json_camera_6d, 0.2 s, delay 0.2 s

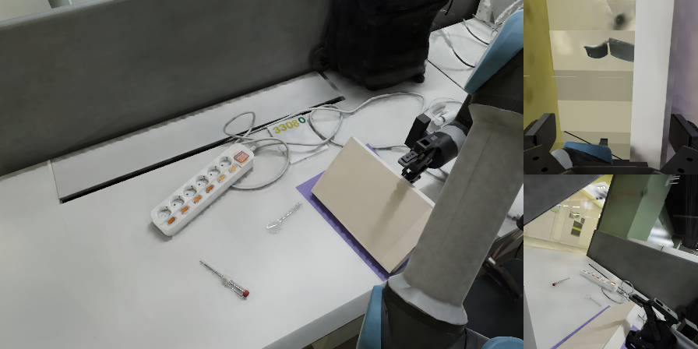R 295 3 856, -82 44 -37, -2 62 78, 85. Camera 853, 0 -61 -80
{"arm": {"position": [0.295, 0.003, 0.856], "rotation": [-0.579, -0.648, 0.495, -0.023, 0.620, 0.784], "gripper": 0.085}}

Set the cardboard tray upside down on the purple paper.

{"arm": {"position": [0.322, 0.010, 0.897], "rotation": [-0.575, -0.651, 0.496, 0.301, 0.395, 0.868], "gripper": 0.085}}
